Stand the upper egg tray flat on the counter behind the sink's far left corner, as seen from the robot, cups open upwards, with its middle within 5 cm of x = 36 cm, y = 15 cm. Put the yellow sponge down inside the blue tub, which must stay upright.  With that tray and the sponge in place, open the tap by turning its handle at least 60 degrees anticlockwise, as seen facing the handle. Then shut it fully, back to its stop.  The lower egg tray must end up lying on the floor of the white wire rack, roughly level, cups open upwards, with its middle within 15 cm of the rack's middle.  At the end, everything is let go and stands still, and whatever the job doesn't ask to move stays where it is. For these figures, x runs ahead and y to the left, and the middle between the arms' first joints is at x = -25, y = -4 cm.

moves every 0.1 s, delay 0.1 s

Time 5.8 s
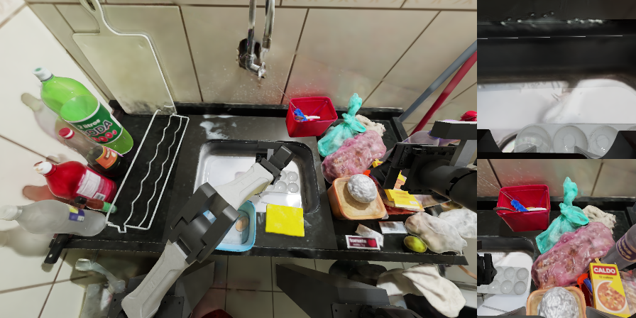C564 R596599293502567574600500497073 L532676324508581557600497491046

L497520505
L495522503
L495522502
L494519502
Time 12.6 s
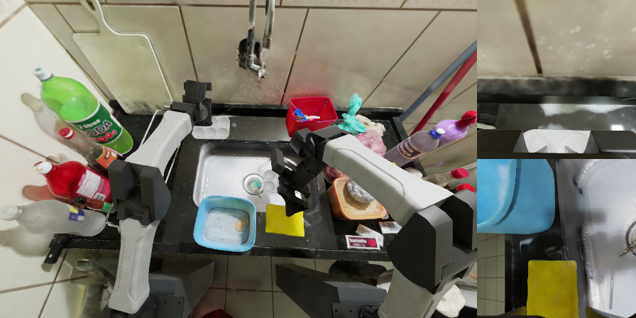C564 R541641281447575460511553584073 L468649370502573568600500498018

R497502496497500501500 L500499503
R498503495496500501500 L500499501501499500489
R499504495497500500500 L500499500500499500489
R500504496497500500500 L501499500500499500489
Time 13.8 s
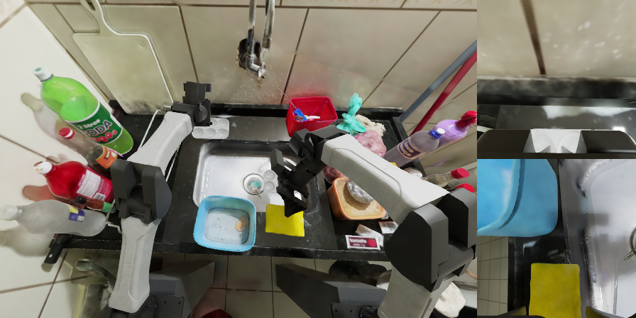C564 R540641280446573458510555583073 L467649371501572569600500499011

hold
R500510497499500500500 L500500499500501500529
R500518494498501500500 L500500499500501500529
R500520494 L500500500500501500527
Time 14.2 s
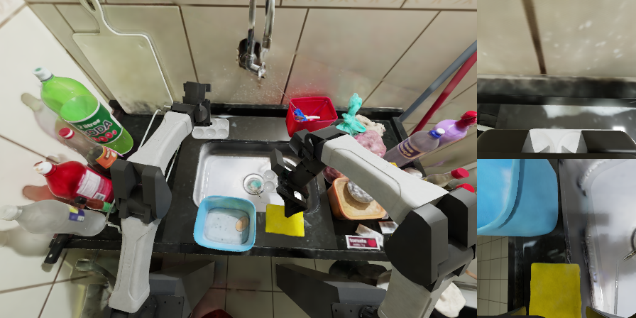C564 R540642279446572457510556582073 L467649371501573569600500499023

R499519497 L500500500500501500506
R497516501502501501500
R496514501
R496512501502501501500
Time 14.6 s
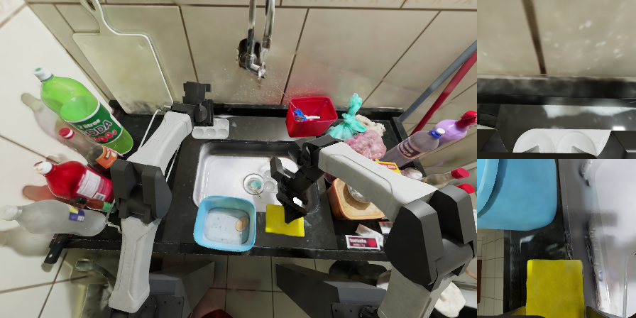C564 R541648276446571455511559580073 L467649371501573569600500499040

R496508502
R496506502
R496506500
R496506498
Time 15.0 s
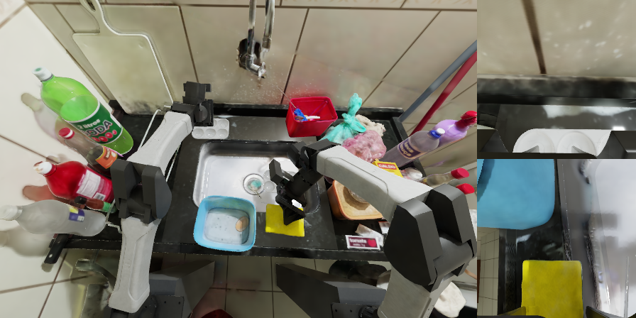C564 R541651275446571455510558581073 L467649371501573569600500499040

R496505498
R496501502
R496499505502502502500
R496497505502502502500
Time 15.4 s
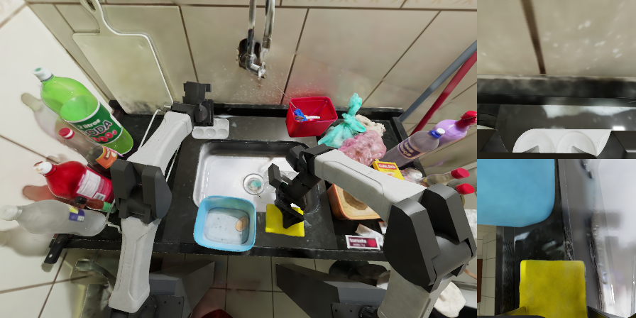C564 R541653273447571454510559580073 L467649371501573569600500498040

R497496505502502501500
R498497505
R498497505
R498497504
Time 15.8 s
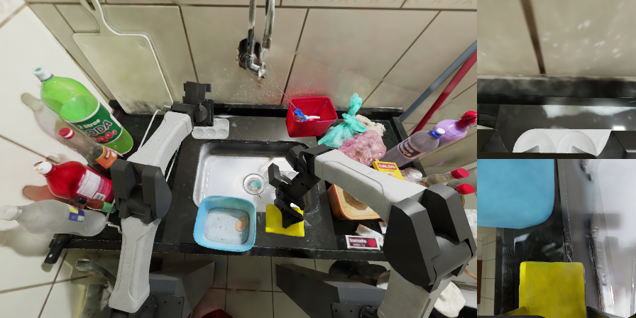C564 R540653273446571455511559580073 L467649371501573569600500498040

R499496504
R499496503
R499496502
R499496502
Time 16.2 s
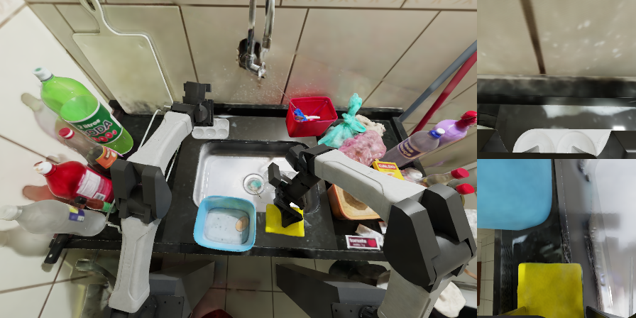C564 R540654274446571455511559580073 L467649371501573569600500498040

R500496502
R500496501
R500497501
R500498501
hold
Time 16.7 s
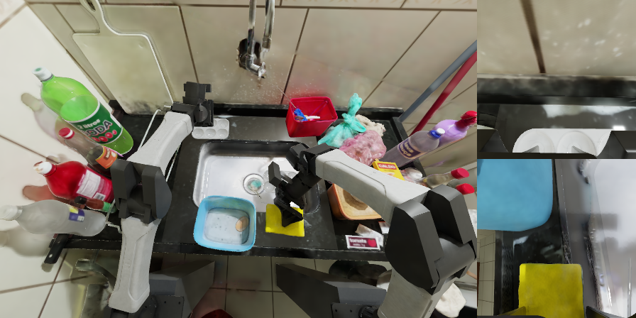C564 R540653274445571456511558581073 L467650370501573569600500498040

hold
hold
R500501499500500500460 L501486501503500500500
R500501499500500500460 L501473501505500499500
R500500498500500500460 L500459502507500499500
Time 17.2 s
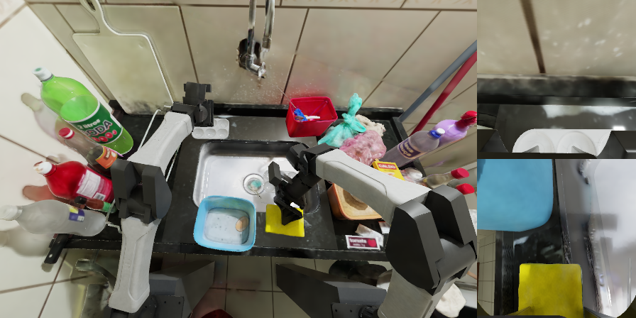C564 R540652274445571457511558581050 L467650370501573568600500498040

R501500497499499500467 L500440505511500498500
R501504496499498498473 L501427508513500498500
R502508496499498497477 L502423508514500497500
R504510499500497496481 L501441506511500498500
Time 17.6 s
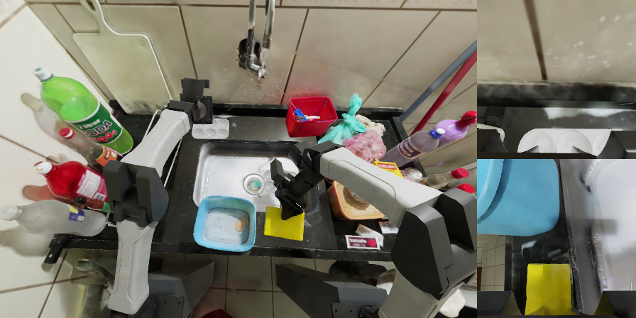C564 R539648274442569457511559580026 L467642371502570572600500498040

R504509501501497496482 L501459504508500499500
R504505502501497496483 L500472503505500499500
R504502502502497496484 L500478502504500499500
R504491500507497496486 L500478502504500499500
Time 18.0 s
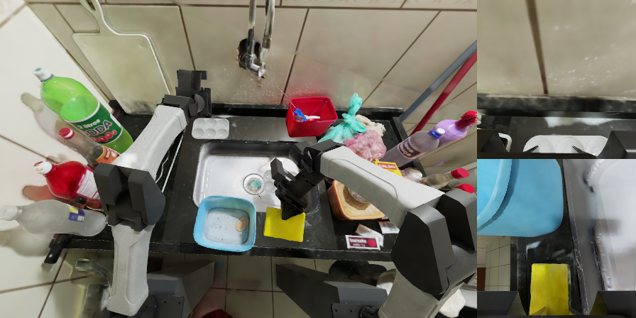C564 R539646273442568456512561578021 L467635372502566575600499498040

R503480498512497495488 L501478502504500499500
R502469497517497494489 L500479502504500499500
R502464498520497494492 L500480502503499500500
R500456498523498494500 L500483501
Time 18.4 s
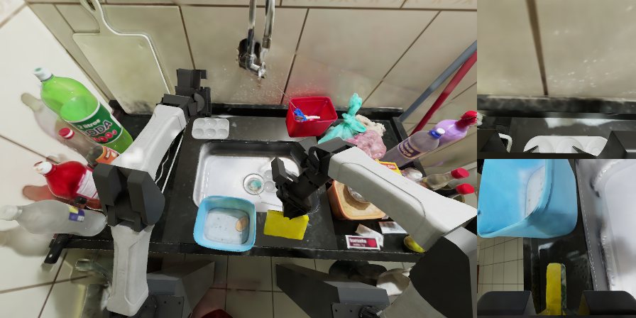C564 R538637271443572461510553584011 L467633372502565576600499498040

R499449494523500493500 L500490500
R496439490525500492500 L498501497
R495433489527501492504 L498509497
R496438494525502492500 L498512497497500501500
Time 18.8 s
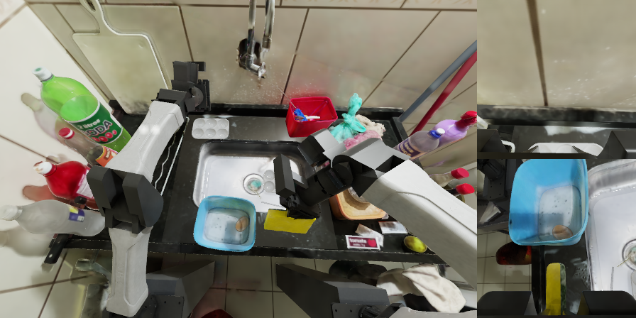C564 R536618269446582480507528596010 L467627373503562579600498498040

R498446497521503493500 L498511498
R504471500512504493500 L499509499
R507493501504505492500 L500509499
R509506501499504492500 L500508500
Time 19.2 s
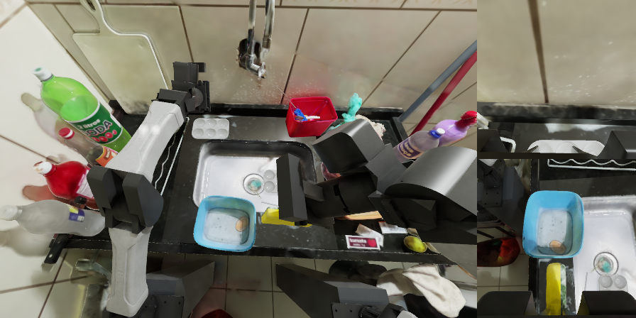C564 R533600267446584500506504600010 L467628372502563578600498498040

R507508501498503494500 L500507500
R505507501499502495500 L500505501
R503506502499502496500 L500504501
R502506501499502497500 L501501502
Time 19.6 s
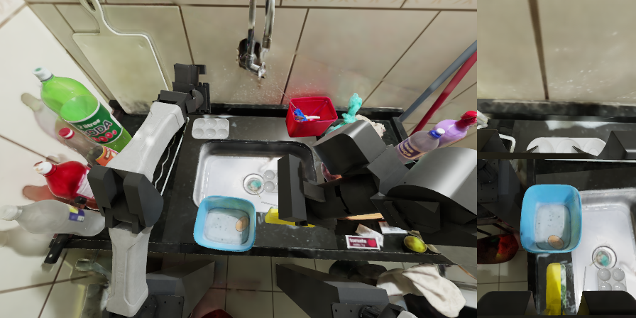C564 R534600267449586501509504600010 L467629372502564577600499498040

R501505501 L501500502
R500504501 L501501502
R499504500
R499502500
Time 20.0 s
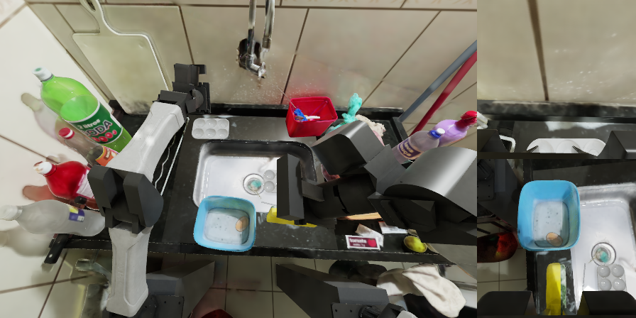C564 R535601267451587502511504599010 L467629372502563577600499498040

hold
L500502500
L500503500
L500502500
L500502500
L500502500
L500502500
L500502500
L500502500
L500502500
L500502500
hold
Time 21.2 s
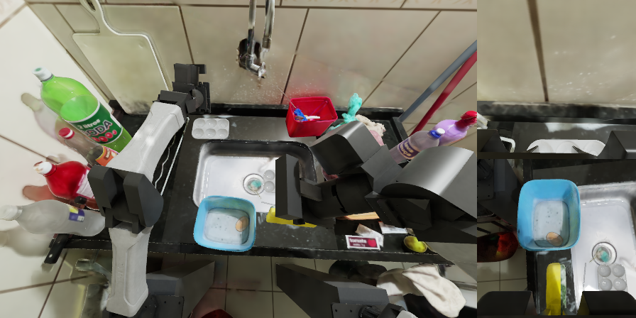C564 R535602267452588501511504599010 L467629372502563578600499498040

hold
hold
hold
L501498500
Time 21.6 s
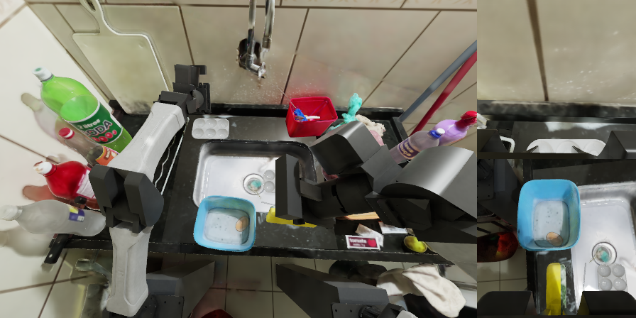C564 R535602267452588501511504599010 L467630372502563577600499498040

R483499500
R466499500498500500500
R441496501
R427494504498501501500
R422493504498503501500
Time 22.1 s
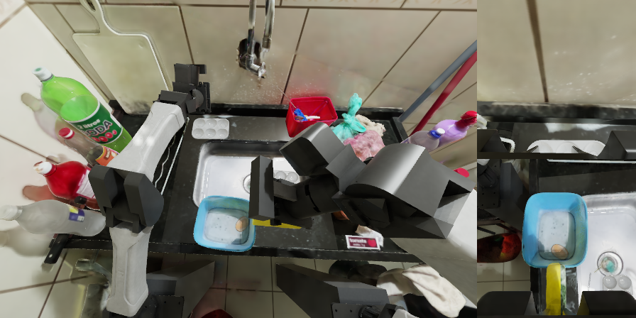C564 R522602267452587497507507600010 L467629373502563578600499498040

R423495503497505500500
R441514500492506499500
R458533497487505498500
R484551493481505497500
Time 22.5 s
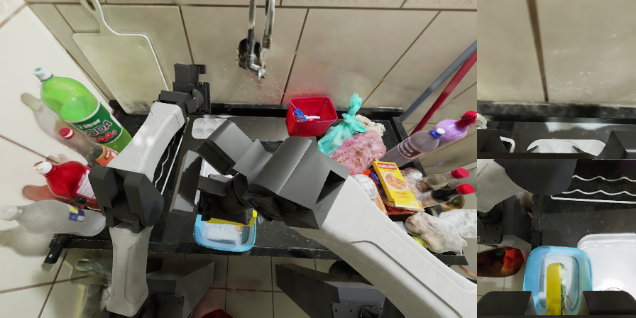C564 R495604267449586494505510599010 L467629372502563577600499498040

R493556496480504499500
R497550499481503501500
R495538505485502503500
R492530508486501503500
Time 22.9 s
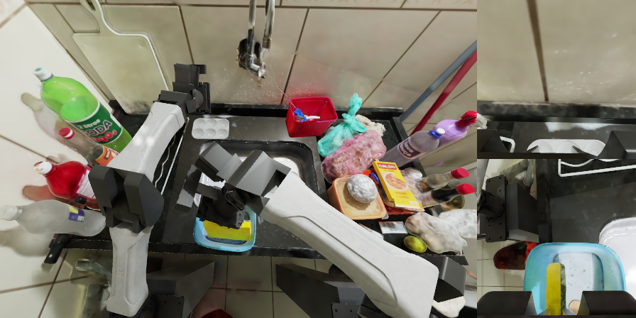C564 R494621264454586478510530595010 L467629372502563577600499498040

R495531506484499501500
R497522504488499501500
R500510502493499501500
R502497500497499502500
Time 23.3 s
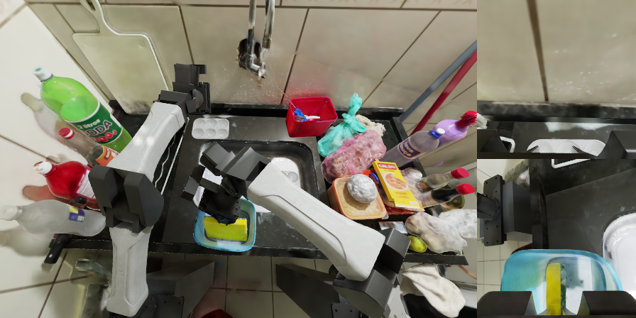C564 R492632266454582467511543590010 L467629372502563577600499498040

R501492499
R501493500
R500493500
R500493501
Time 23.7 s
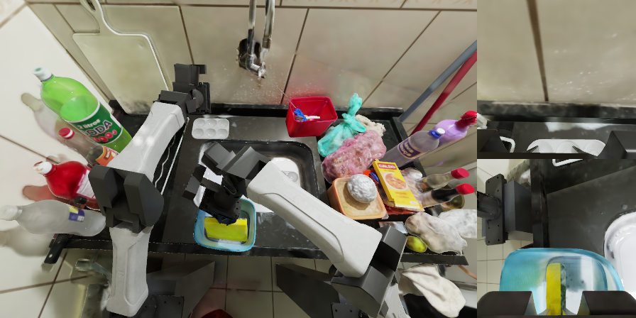C564 R493632266454581465510544589010 L467629372502563577600499498040

R500495501
R501498501
hold
hold
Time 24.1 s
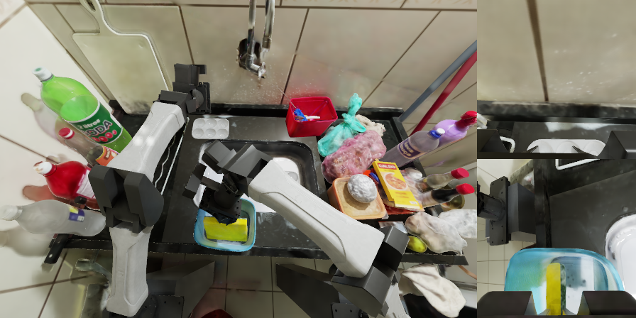C564 R492630266453581464509545589010 L467629372502563577600499498040

hold
hold
R500501501500500499527 L500500500500499500506
R500500501500500499527 L500500500500500500506
R500500501500501499519
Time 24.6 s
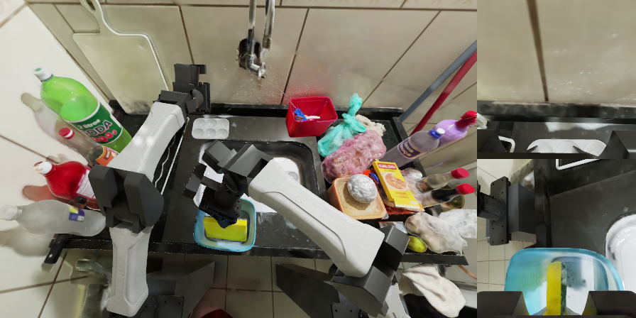C564 R493630266453580464509545589028 L467629372502563577600499498043

R500502501
R500503501
R500503501
R500500500500500500500
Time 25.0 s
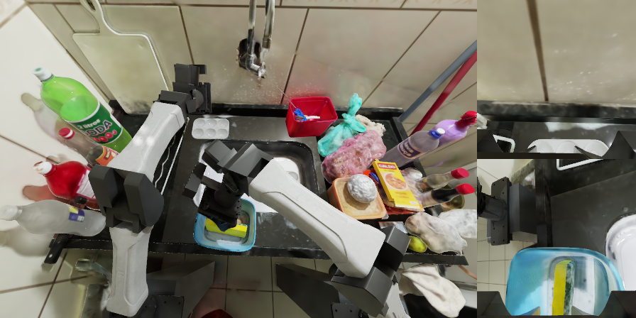C564 R493630266453580464509545589038 L467629372502563577600499498046

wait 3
R504484503508501502500
R509468506515502503500
R519452514522506506500
R524435523527510510500
R536436539525517515500
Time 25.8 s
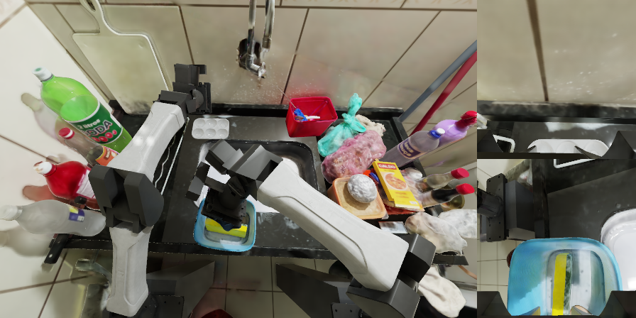C564 R497625266452583472511537592038 L467629372502563577600499498046

R546447555521524517500
R555463565516529518500 L507501485
R556472568513531518500 L513503470
R549472567513529520500 L523503446
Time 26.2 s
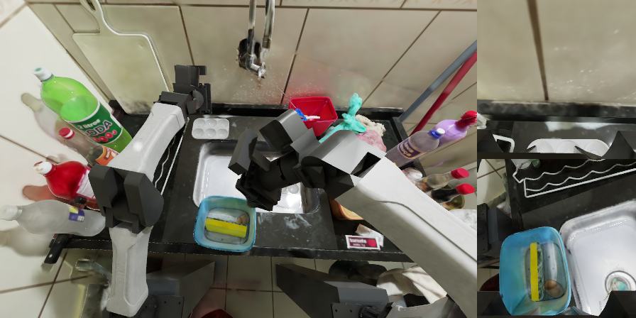C564 R511610278438578498526523594038 L467630372502563577600499498046

R542466566514526523500 L534485437505500499500
R533460570518523525500 L542467438511500497500
R527458574521521527500 L544458443515499495500
R517458579525517527500 L544464447513498494500
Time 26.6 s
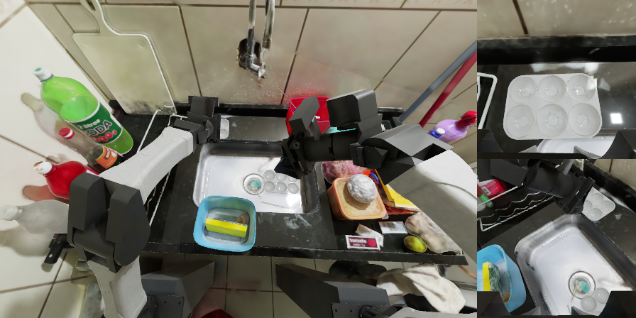C564 R530606300430566527552521583038 L474642348501574568600503495046

R509459582528514528500 L544478446508497495500
R498458586531511528500 L550494450500497496500
R492465590532510527500 L555505451494498496500
R488472590532509526500 L560515458488498497500
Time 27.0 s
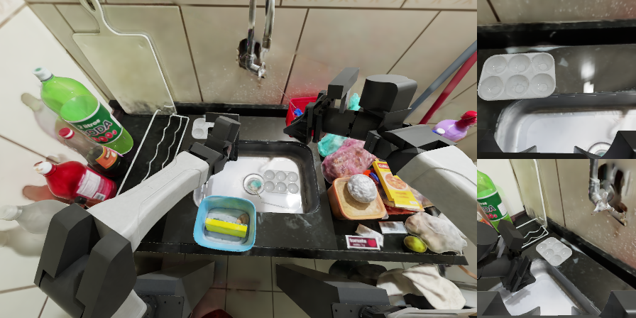C564 R537596329425534557564515575038 L493638328505570571600501492046

R489471588533508525500 L561524463482499498500
R492463578532508523500 L562535470482498499500
R496451568532508521500 L559544468482498500500
R499448541526506515500 L554551464485498501500
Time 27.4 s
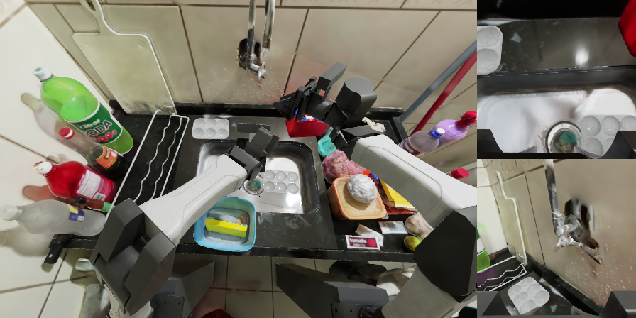C564 R533600353425508566567514573038 L514643320508577563599498489046

R501453519519504510500 L554553465489498501500
R501465504511502506500 L547546471494498500500
R501476502507502504500 L541537479497497499500
R501483501505501503500 L524518491500496499500
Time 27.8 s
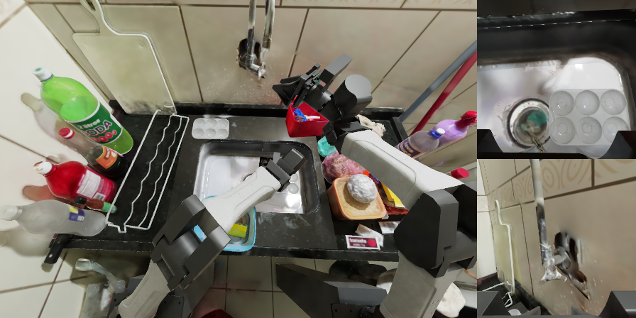C564 R532591363429488569569507572038 L534663308507586551599499488046

R501485501504501503500 L511503500502495498500
R501487501503501502500 L502493504502496498500
R501491501 L499491506502496498500
R500495500 L499491505502497498500
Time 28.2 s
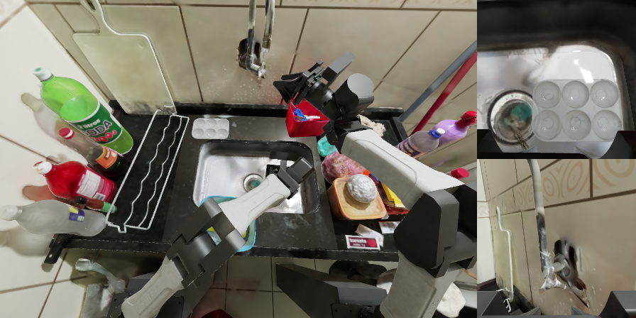C564 R532588364430484569569507572038 L539668305507586551599499489046

L499491505502497499500
L499492505502498499500
L499492504
L500493503
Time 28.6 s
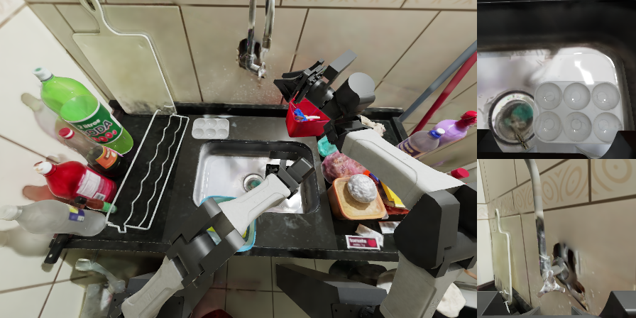C564 R533587364430483569569507572038 L539667306506586551600499491046

L501493502
L502493501
L502494500
L502494500
L502494500
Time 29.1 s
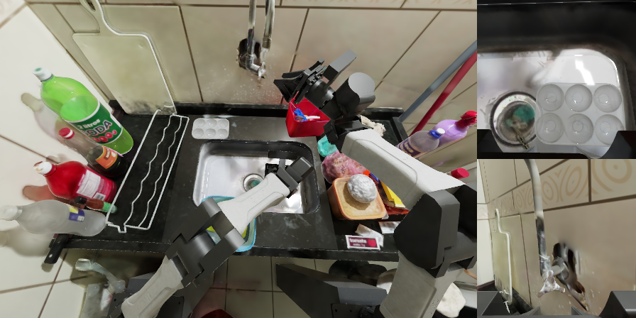C564 R533587364430483569569507572038 L538667307505585552600499491046

L502495500
L501498500
hold
L500502499
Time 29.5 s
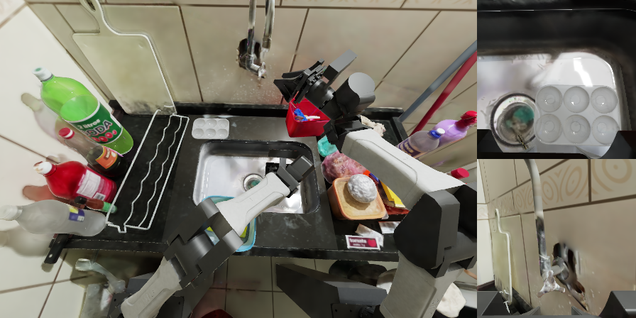C564 R533587364430483569569507572038 L539665307506585553600498491046

L500502499
L500502499
L500502499
L500502499
L500502499
L500502499
L500502499
R490494506501500500508 L503508511502501500500
R479489512501500499508 L507514522504501500500
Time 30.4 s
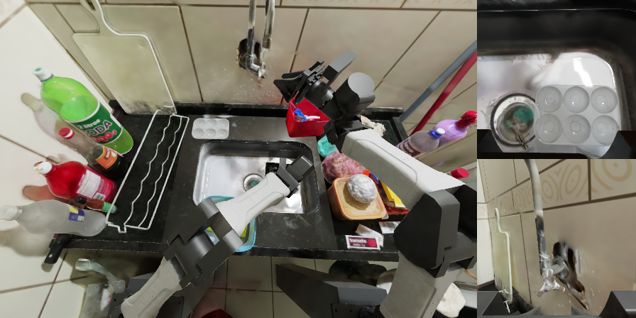C564 R533588364430484570569507572039 L539665307507585553600498491046

R475486517502501499506 L510520535506501499500
R472492519 L511529543508501500500
R478515517498500498500 L503533534505501502500
R485533521494501497500 L499537527504501504500
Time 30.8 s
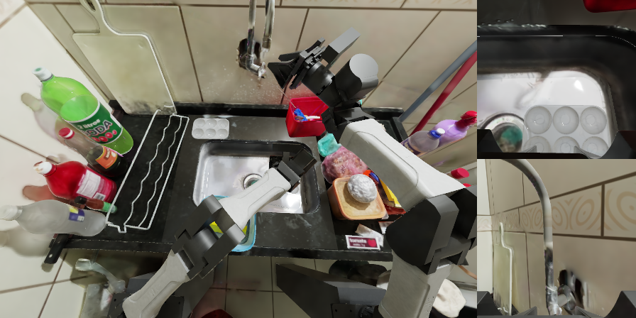C564 R526574365430477567569502572046 L544666316511580558599494490046

R489539523492502497500 L499534521503501504500
R492534521493502497500 L502529518503501503500
R492525519495502498500 L500529513502501502500
R491519517497501498500 L497530509
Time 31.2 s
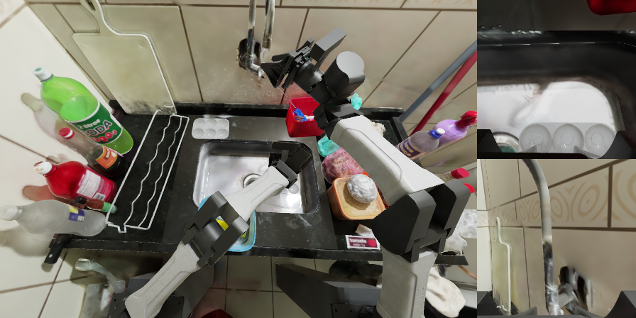C564 R523578369430481569569504572046 L545672322510579561599495489046

R489516516 L495531507
R490521513497500499500 L495529505
R492526511496500498500 L494529503500500503500
R494529510496500498500 L495527502
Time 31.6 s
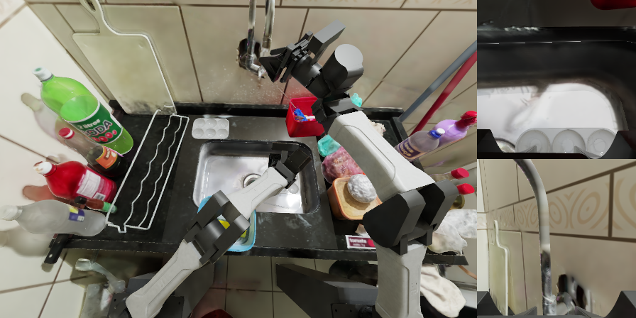C564 R521575371430480569570503572046 L545675323511578562599495489046

R496528510496500498500 L496527502
R496526509497501499500 L494531500499500503500
R496523508 L491535497498500504500
R496521507 L490535496497500505500
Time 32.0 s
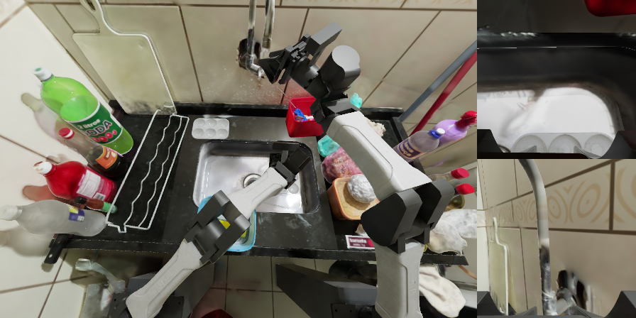C564 R521578372430482569570504571046 L546675325512576564599493489046

R497514505 L489534495497500505500
R498504502 L490531496497500505500
R500494500 L491529496498500505500
R501488498 L491528497498500505500
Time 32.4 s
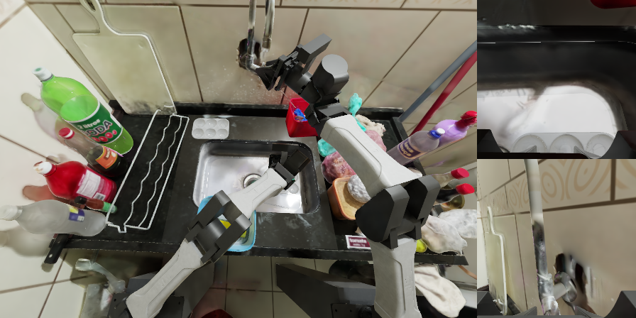C564 R520585374430485570570506571046 L546676325512576563599494489046

R501489498 L491528497498500505500
R501492498 L491526496497500504500
R500493498 L493517497498500503500
R500494498 L497504500
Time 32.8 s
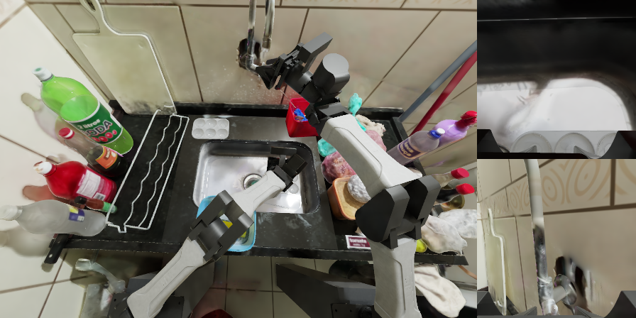C564 R520584374430484570570505571046 L544683324510578562599497489046

R500494498 L498499501
R500495498 L498499501
R500495498
R500496499 L498499500
R500496499
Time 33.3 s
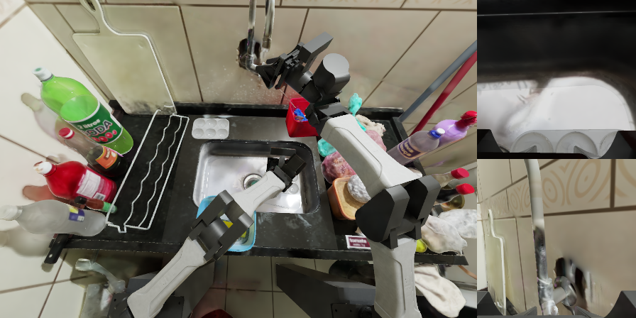C564 R520584374431483570570505571046 L544683324509578562599497489046

R500496499
R500496499
R500496499 L498499499
R501496499 L498499499
R501496499 L498499499
R501496499 L498499499
R500496499 L499499499
R501497499
R501497499
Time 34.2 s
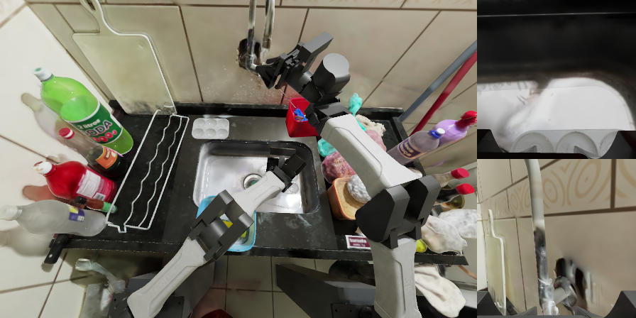C564 R520583374430483570570505571046 L544684324510578562599497489046

hold
hold
R500502500
R500504501
